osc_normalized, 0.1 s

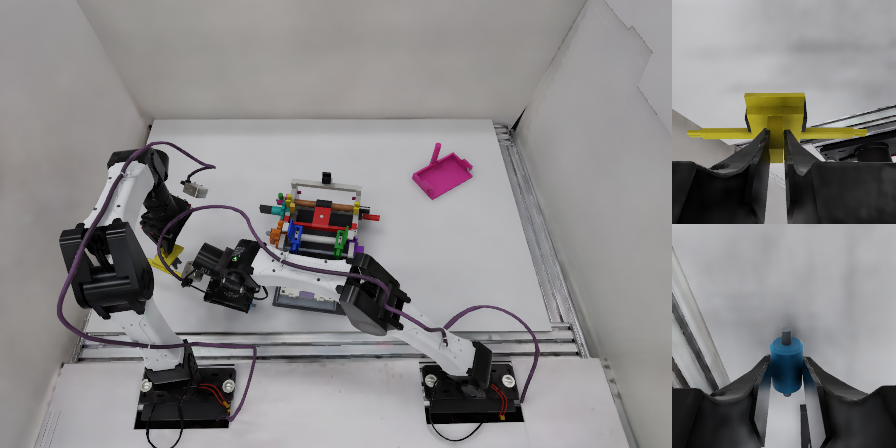R 182 206 30, 7 36 -93, 98 -19 0, 23. L 289 373 115, -4 2 -100, -43 -90 0, 12. Camera -170 -14 946, 53 -1 -85, -1 -100 0

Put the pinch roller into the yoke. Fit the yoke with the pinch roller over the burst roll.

[0.000, 0.000, 0.000, 0.000, 0.000, 0.000, 1.00, 0.000, 0.000, 0.000, 0.000, 0.000, 0.000, 1.00]
